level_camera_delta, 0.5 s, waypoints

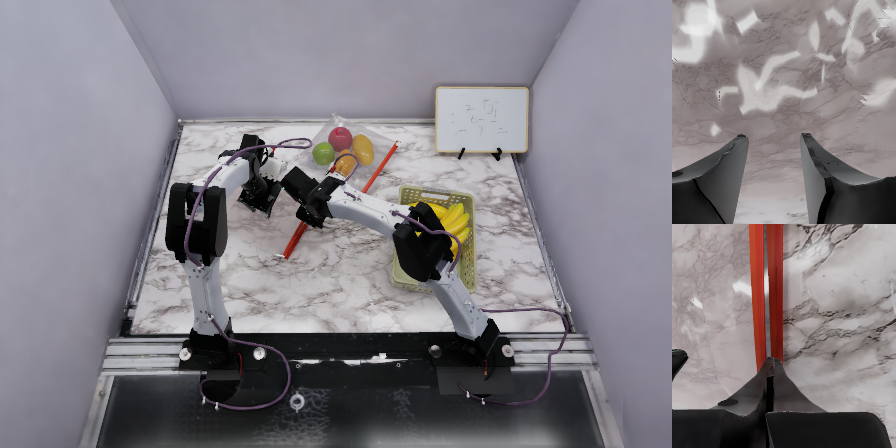R -66 909 524, -6 87 49, 87 29 -41, 0. L -210 931 566, 14 97 21, 89 -3 -45, 41. Camera 951, 1 87 49, 100 -1 0

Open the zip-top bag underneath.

R490494504502500504500 L500510500500498498500
